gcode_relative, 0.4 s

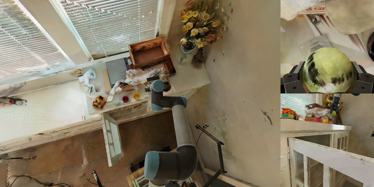R 720 -263 508, 25 -7 -97, -29 -96 0, 58. Camera 423 4 1649, 26 -14 -96, -49 -87 -1

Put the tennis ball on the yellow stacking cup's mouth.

G91 G1 X7.9 Y48.4 Z-21.6 A0.5 B2.5 C-2.5 S18.0
